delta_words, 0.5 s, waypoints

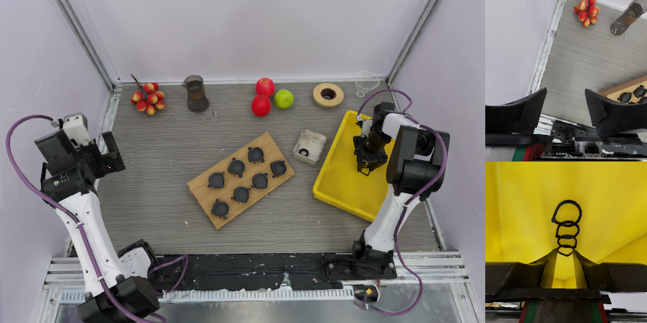R 405 934 510, 1 99 10, 100 -1 7, 36. L -395 698 404, -20 63 75, 95 -5 30, 84. Camera 951, -2 87 50, 100 2 0

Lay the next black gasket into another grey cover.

R left 22 up 51 near 4 tipaway 1 ccw 4 tipleft 2 close 6
